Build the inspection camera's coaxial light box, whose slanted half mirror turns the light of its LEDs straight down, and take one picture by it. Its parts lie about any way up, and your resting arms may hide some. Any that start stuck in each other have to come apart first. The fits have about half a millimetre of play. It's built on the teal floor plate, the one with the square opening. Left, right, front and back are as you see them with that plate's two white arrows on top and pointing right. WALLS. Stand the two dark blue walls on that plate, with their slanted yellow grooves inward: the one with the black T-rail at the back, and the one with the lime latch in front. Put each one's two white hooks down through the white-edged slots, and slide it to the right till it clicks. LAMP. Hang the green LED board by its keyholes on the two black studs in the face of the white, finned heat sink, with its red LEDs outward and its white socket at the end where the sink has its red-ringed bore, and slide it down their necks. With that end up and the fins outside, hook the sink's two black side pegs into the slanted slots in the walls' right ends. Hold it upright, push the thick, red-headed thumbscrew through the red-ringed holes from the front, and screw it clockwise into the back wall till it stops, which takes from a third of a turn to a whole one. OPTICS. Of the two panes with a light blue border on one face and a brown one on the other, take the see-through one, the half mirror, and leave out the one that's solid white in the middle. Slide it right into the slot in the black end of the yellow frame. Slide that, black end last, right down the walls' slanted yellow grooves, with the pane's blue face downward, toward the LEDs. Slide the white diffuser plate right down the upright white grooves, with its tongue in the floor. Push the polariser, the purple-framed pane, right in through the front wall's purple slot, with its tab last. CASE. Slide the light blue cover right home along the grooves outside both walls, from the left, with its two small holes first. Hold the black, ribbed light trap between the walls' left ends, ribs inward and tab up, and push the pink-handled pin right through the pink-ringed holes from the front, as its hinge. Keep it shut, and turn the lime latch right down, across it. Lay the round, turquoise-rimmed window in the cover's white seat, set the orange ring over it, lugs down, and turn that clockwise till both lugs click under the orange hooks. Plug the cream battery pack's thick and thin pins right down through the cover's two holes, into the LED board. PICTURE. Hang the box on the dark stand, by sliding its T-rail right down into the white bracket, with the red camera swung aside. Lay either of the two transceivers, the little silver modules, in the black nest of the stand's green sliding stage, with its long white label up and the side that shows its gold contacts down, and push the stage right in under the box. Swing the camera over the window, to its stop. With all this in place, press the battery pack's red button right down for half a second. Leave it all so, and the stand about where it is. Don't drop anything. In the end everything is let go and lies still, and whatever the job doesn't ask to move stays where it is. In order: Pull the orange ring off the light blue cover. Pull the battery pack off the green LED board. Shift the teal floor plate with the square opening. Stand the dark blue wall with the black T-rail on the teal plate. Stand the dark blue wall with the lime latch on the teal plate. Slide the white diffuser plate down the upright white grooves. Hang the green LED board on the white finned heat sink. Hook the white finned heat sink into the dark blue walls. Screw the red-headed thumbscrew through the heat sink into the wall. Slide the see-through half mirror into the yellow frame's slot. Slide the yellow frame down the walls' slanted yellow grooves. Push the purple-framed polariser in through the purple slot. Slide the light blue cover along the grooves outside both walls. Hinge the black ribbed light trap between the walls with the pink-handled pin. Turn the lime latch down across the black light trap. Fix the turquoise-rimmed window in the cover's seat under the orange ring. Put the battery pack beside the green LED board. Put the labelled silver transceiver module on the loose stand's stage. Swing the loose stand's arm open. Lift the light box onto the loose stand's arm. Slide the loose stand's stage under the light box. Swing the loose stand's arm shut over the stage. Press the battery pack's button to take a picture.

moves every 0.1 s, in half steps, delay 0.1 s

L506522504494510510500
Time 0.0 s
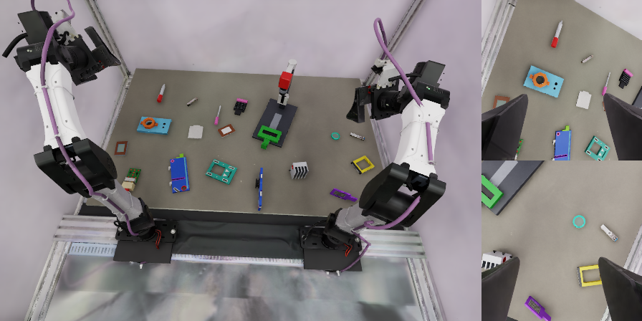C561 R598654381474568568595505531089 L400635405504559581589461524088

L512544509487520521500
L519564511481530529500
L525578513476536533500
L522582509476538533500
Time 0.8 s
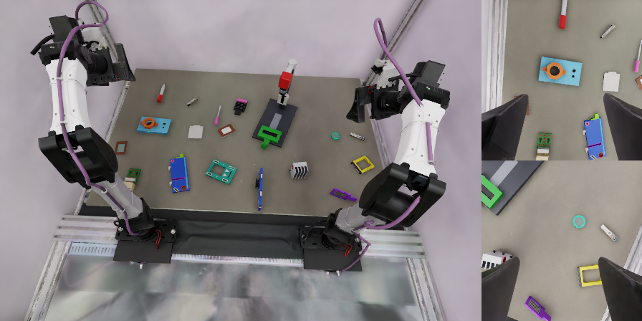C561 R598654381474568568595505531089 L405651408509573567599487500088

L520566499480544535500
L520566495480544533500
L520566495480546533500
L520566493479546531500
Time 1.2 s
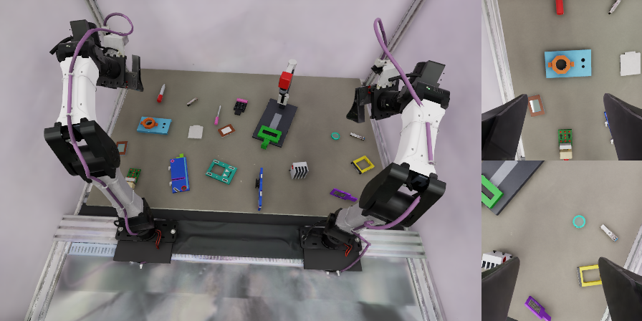C561 R598655381474568568595505531089 L409659409511580559598501480088

L522564493479546531500
L522562493479548529500
L522562491479548529500
L520562493479548527500
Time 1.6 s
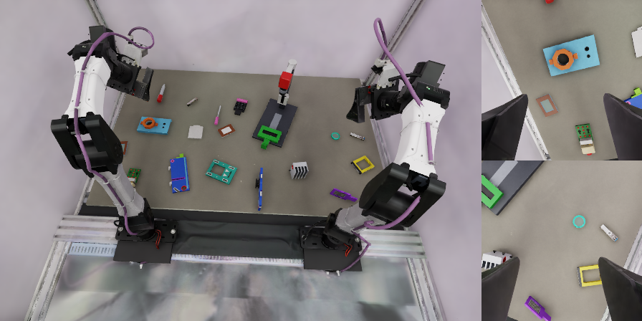C561 R598655381474568568595505531089 L413667409512586549591511459088

L518564495477548527500
L516564497477550527500
L516564499479550525500
L516558499481552525500
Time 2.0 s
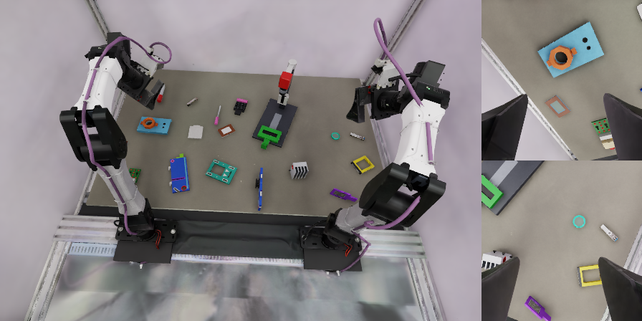C561 R598655381474568568595505531089 L416677410511592537577516439088

L516552501483552523500
L516552499481552523500
L518556497479552521500
L518554497479552521500
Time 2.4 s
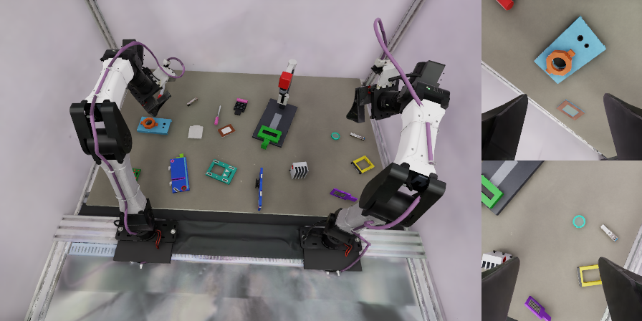C561 R598655381474568568595505531089 L418686411509596527559517421088

L518550499481552519500
L520544499483554519500
L520542499483554517500
L522542499483554517500
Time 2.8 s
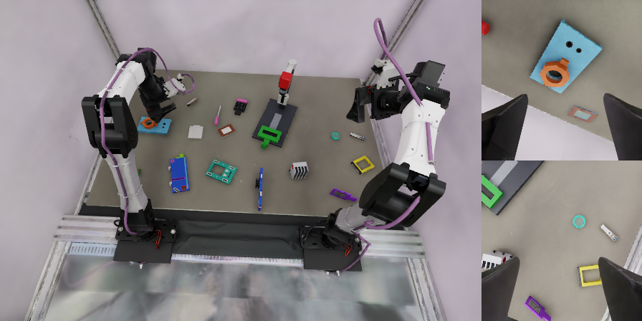C561 R598655381474568568595505531089 L421694411506598517537513408088

L522542497481554515500
L520540495481552513500
L518536493482546511500
L514528493484540511500
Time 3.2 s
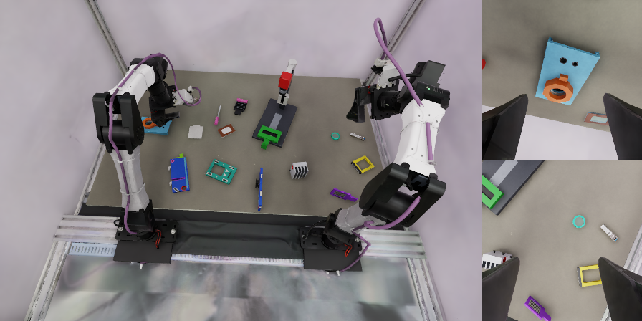C561 R598655381474568568595505531089 L425701412503600509514508401088

L510516492488528507500
L510512490488524507500
L510512490488522505500
L510514490488522505500
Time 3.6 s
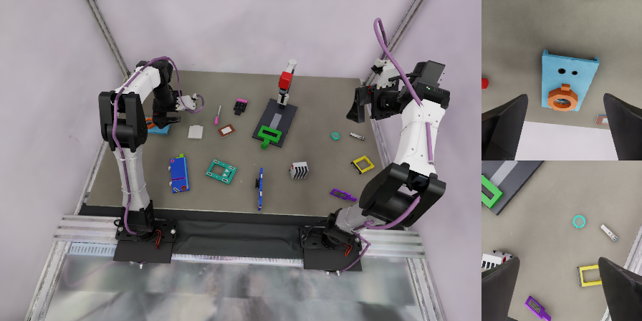C561 R598655381474568568595505531089 L426704412501600506502505400088

L512516489486522505500
L511516487486522505500
L509514488488520505500
L507508488490514504500
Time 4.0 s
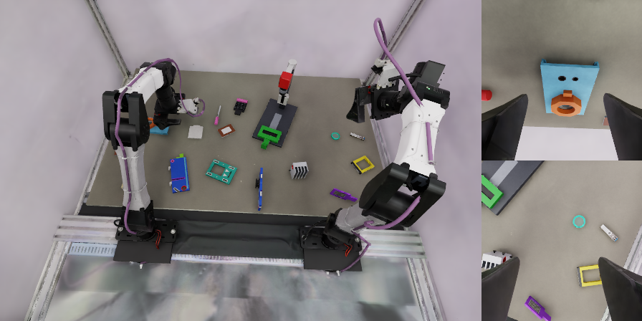C561 R598655381474568568595505531089 L427707412500600502493502400088

L505502486490510502500
L503502486490506502500
L501502486490504502500
L501502486492504502500
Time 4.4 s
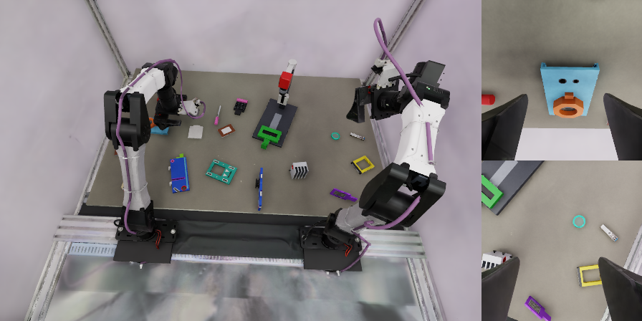C561 R598655381474568568595505531089 L428707412499600502490502401088

L503500488492504500500
L503500488494504500500
L502500490
L502500494
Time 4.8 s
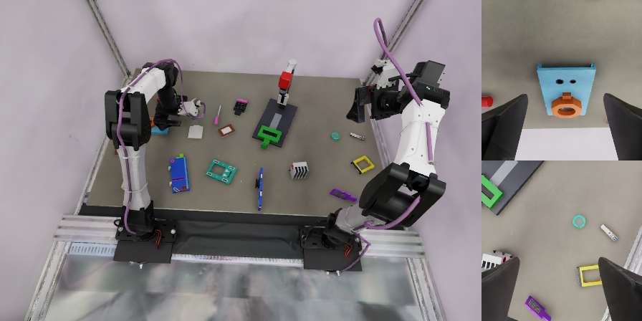C561 R598655381474568568595505531089 L428707411499600499488499401088

hold
hold
hold
hold
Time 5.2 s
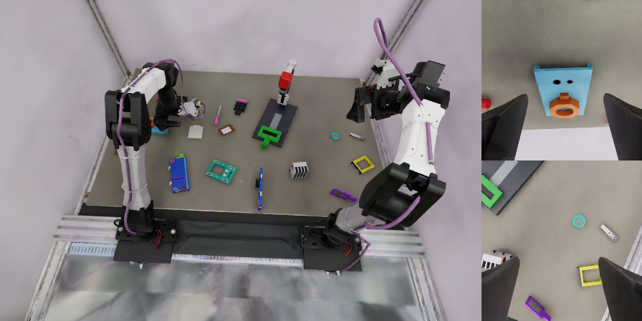C561 R598655381474568568595505531089 L428707411498600498488498401088

hold
L500518504
L500534504
L498544506502500500500
L498550504
L498544506
L498534508
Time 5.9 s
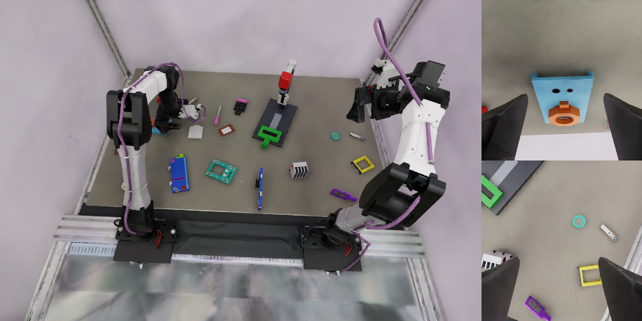C561 R598655381474568568595505531089 L428712410498600497488497401088

L498530508
L498530506
L498532502
L498532502
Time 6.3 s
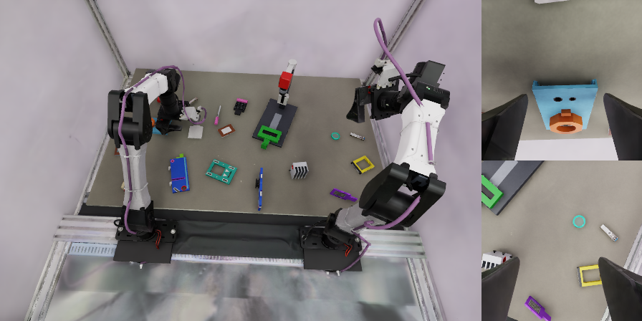C561 R598655381474568568595505531089 L428715411499600499488498401088

L496530502
L498524502
L498518502
L498514502
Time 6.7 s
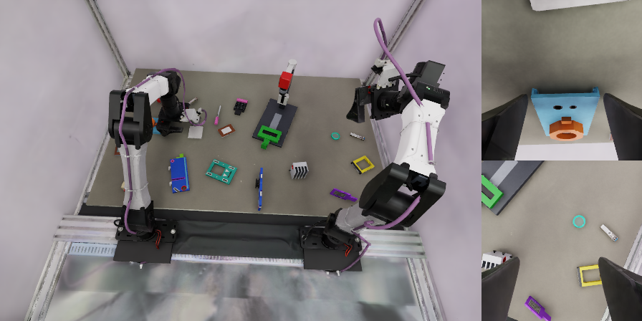C561 R598655381474568568595505531089 L428717411499600499488499401088

L496512500
L496512500
L496512500
L496510500
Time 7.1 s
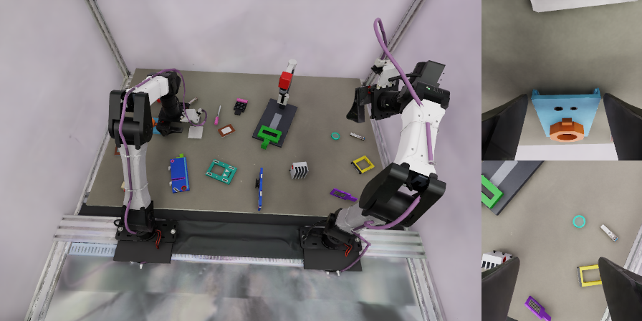C561 R598655381474568568595505531089 L428718411499600499488499401088

L498508500
L498504500
hold
hold
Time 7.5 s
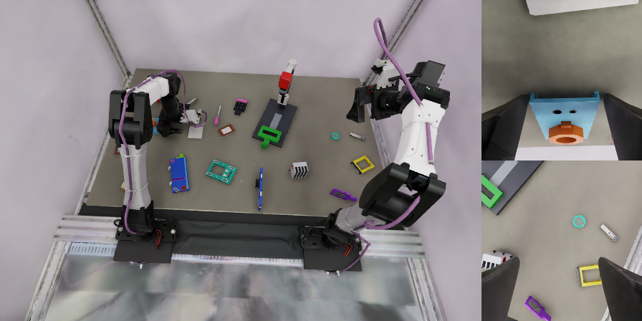C561 R598655381474568568595505531089 L428718411499600499488498401088

L498502500502498500472
L500502500502498500472
L500502498500500500479
L500502498500500500487
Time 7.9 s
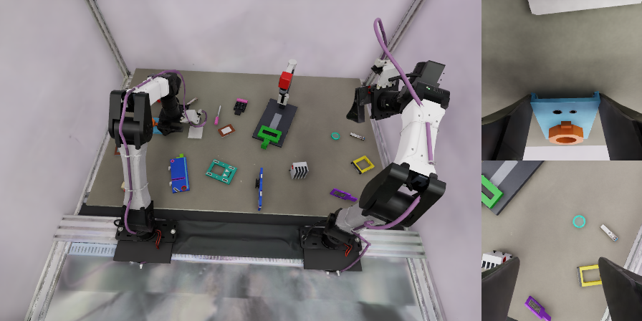C561 R598655381474568568595505531089 L428718411498600499488499401073

L500502498500500500487
L500502498500500500487
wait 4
R500500500500500500478 L500482498
R500500500500500500478 L500462498
R500500500500500500484 L502438498500494500490
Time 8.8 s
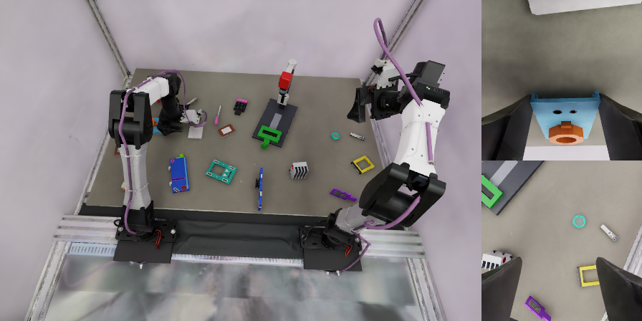C561 R598655381474568568595505531068 L428718411498600499488499401073

L504414500502490498490
L510406500504476498490
L514410497508460496490
L518426489506448494490
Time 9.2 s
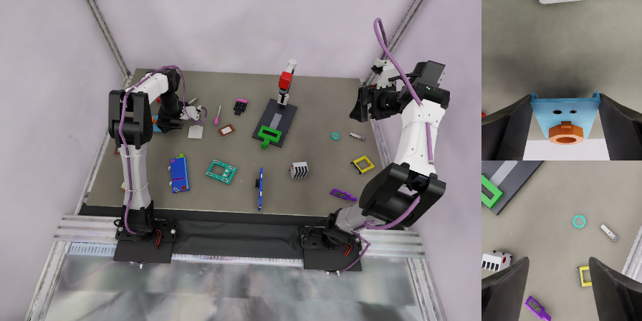C561 R598655381474568568595505531068 L428713412499600499494499400073

L525434485506442492490
L530434491510438492490
L534434494512436491490
L536434494512436491490
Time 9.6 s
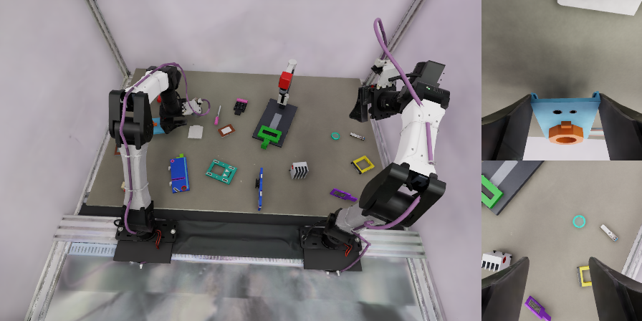C561 R598655381474568568595505531068 L430712409501600498519498402073

L536432496512436489490
R472508509498496496500 L534432500512440489490
R445516519496494492500 L532430500512446491490
R421524528493490488500 L532432500512450491490
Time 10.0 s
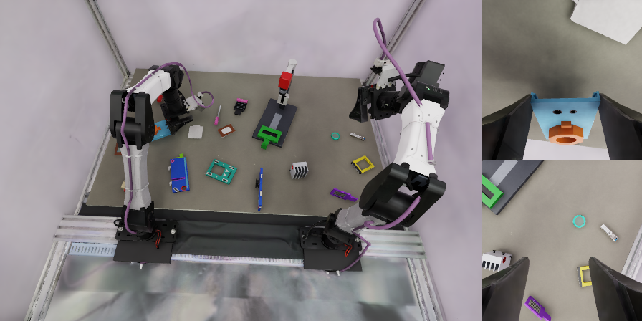C561 R595656381473570566594505533068 L434711407503600499544498410073

R443514525498494490500 L526434503512464493490
R451506524503500488500 L526436503512464491490
R451506524505502488500 L526434505512464491490
R433510527505500486500 L528432505514460491490
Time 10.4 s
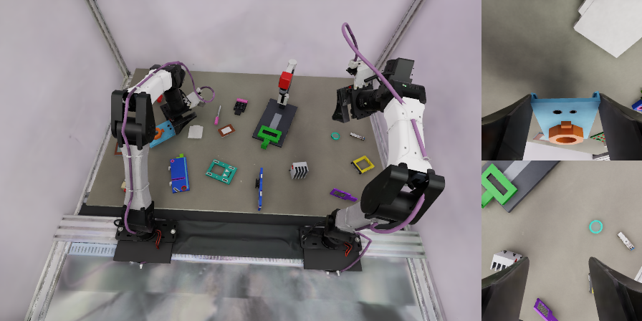C561 R584661384473574561592502538068 L436711406504600499558497419073

R443498523508498490500 L524432507514468493490
R447490521512502489500 L528430509514468491490
R447492519513504487500 L530428509514466491490
R429496517513502487500 L533426510514460489490
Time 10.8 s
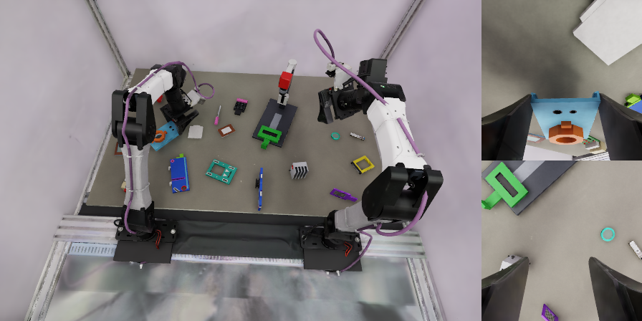C561 R574664385474576559591498542068 L438710405505600500569496427073

R441490517514500491500 L527428511514468491490
R447484515516502491500 L528428509514468491490
R447482515518504491500 L530430507512466491490
R428488509518502491500 L534428506512462489490
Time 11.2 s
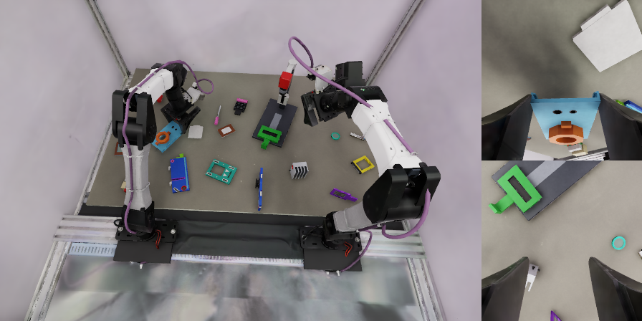C561 R563666386476577559589493545068 L441709405507600501578495438073

R438484509518500495500 L528428509514470491490
R444482507520504497500 L530428509514468489490
R444478507522506497500 L530426509514464489490
R426478501524504497500 L534424508514460489490
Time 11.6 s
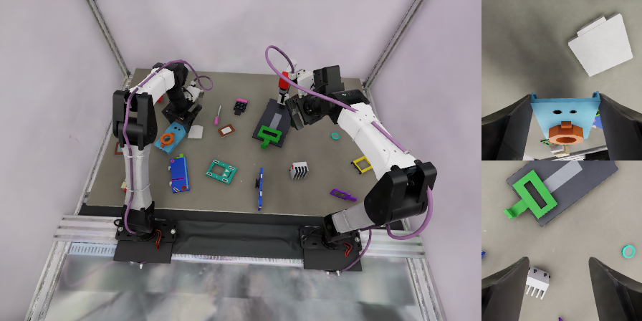C561 R552668384477577560587488548068 L443709404508600501586494449073

R438474503520502499500 L531426511514468491490
R440476511522504501500 L533426512514468489490
R441476521524506501500 L533426512514466489490
R423480524526504501500 L535426512511462487490
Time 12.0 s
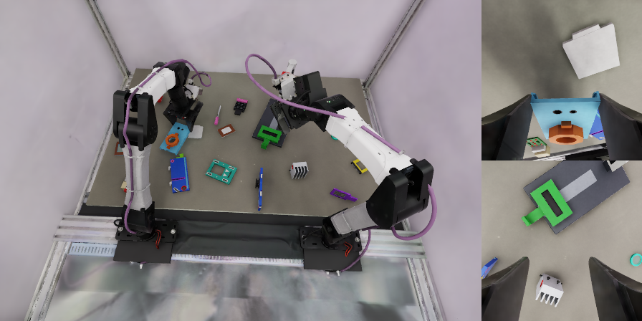C561 R541668383476574563585484551068 L446707404510600502592492462073

R405486528524500501500 L537424512511458487490
R408494538522502503500 L539422512511458487490
R412494546522504503500 L541424510511456487490
R438480543520506505500 L532428508512468489490
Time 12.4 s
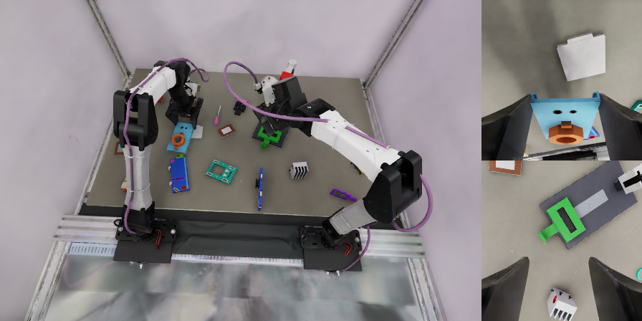C561 R527672383475572565581480554068 L449706404511599504597490479073

R432466543524504509500 L533426510511468487490
R422456544529504511500 L533424512511466487490
R404458543531502513500 L537422512511460485490
R420462536525502511500 L531422513513468487490
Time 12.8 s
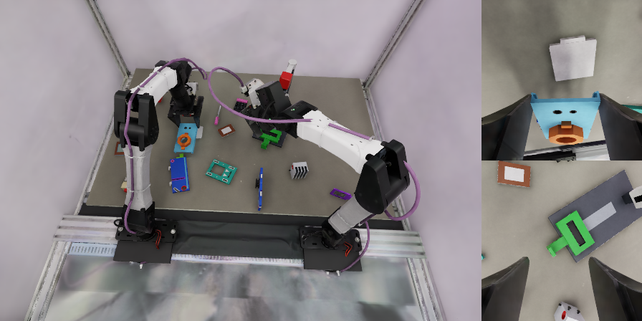C561 R517673385474569568580476555068 L452706404513599504599488493073

R421468532523502511500 L533422512511468487490
R421466530525504513500 L535422514511466487490
R403464529527502515500 L539422512511462487490
R391470519527500515500 L541422514509460486490
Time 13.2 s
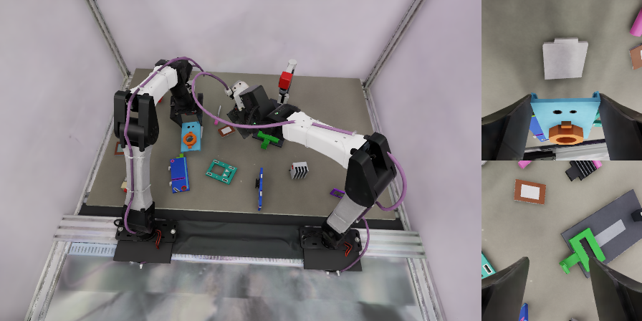C561 R506676386472566570578474556068 L455704404514599505599485507073

R391472515525500515500 L541420514509458486490
R395470515525502517500 L539418514509458484490
R423462518523504517500 L531422513511468487490
R429462515523506517500 L531424513509470488490
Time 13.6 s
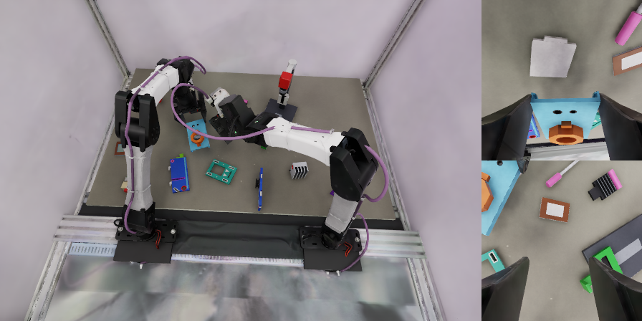C561 R492679384468562571576472559068 L459703405516599506596483524073

R437462513521506517500 L529422511509472488490
R434462511521506517500 L529422513511472487490
R436466509519504517500 L527424511511476487490
R444466509517506517500 L525424511512478489490
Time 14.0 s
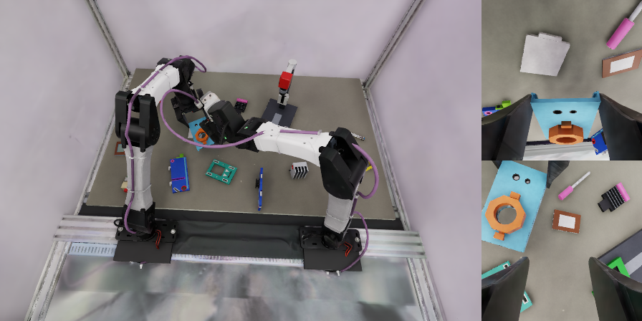C561 R485681383466559573576471559068 L461702405517598507592482535073

R453462512517506517500 L524424509512482489490
R457458514515506515500 L523426511512486489490
R465456516515506515500 L525424511512482489490
R473456517513506515500 L527420513511476487490
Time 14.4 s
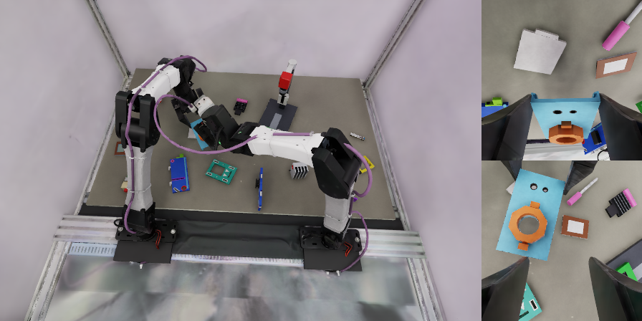C561 R481681382465557575576471558068 L462701405518598507589481541073

R479458517513506513500 L529420513509472488490
R481460515511506514500 L533420512509470486490
R483460515511506512500 L529420513511476487490
R483462515511506512500 L523424511512484489490
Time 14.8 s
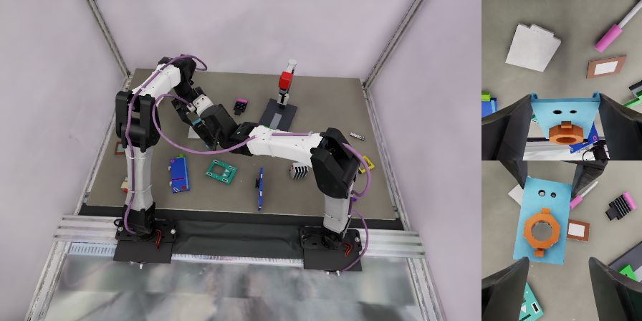C561 R481681383465556575576471557068 L465700406519598507584480551073

R483464513509506512500 L518424509514490491490
R486476509506504508500 L514426509516492491490
R494490504 L514426509516494491490
L512428509516496491490
